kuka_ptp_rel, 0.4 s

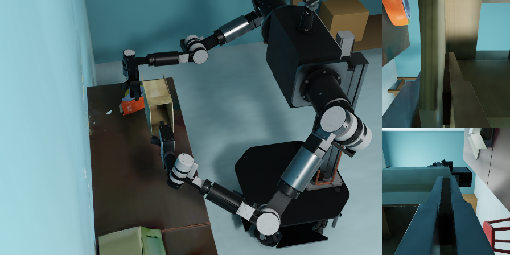R joints 159 -97 -88 -27 84 85 6, 735 -8 220, 0 100 -1, 0 -1 -100, 0. L joints -133 -67 130 -86 -120 56 -21, 658 159 211, 0 -100 -3, 0 -3 100, 2. Torso joints 496. Base. Camera 811 1533 1516, -14 -71 -69, -98 19 0

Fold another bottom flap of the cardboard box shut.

R: PTP_REL {A1 -2.21, A2 -2.62, A3 -0.88, A4 -4.67, A5 -1.07, A6 -2.18, A7 2.61}
L: GRIP(0.0)
SET_base({forward 0.1, left 0.0, turn_left 0.18})
